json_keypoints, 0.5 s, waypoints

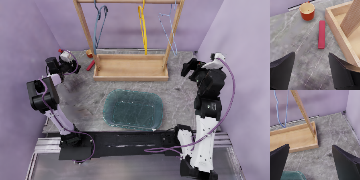R 253 -331 393, 99 -10 -11, -13 -97 -22, 87. L 506 371 129, 88 -35 -32, -38 -93 -2, 70. Camera -195 -33 940, 51 -2 -86, -3 -100 1
{"right": {"points": [134.8, -318.9, 406.5, 260.2, -279.4, 405.5, 246.7, -383.0, 381.4]}, "left": {"points": [400.5, 413.2, 167.1, 489.3, 329.4, 128.3, 523.0, 412.7, 129.7]}}

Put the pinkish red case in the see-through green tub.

{"right": {"points": [134.8, -318.9, 406.5, 260.2, -279.4, 405.7, 246.7, -383.0, 381.6]}, "left": {"points": [511.3, 384.2, 145.9, 542.6, 282.2, 74.7, 609.1, 343.8, 73.4]}}
